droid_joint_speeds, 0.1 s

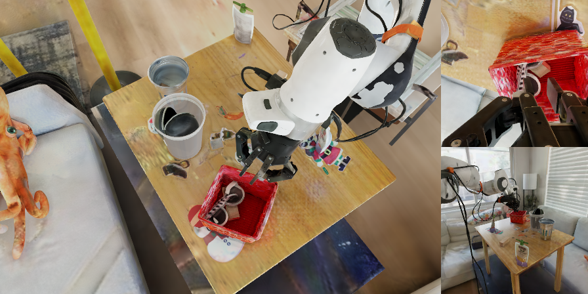R joints 14 26 3 -79 -15 125 12, 763 172 120, 38 -9 -92, -17 97 -16, 23. Camera 985 340 775, -30 -35 -89, -75 66 -1

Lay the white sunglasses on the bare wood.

[0.08, 0.29, -0.09, 0.44, -0.08, -0.17, 0.08, 0.74]
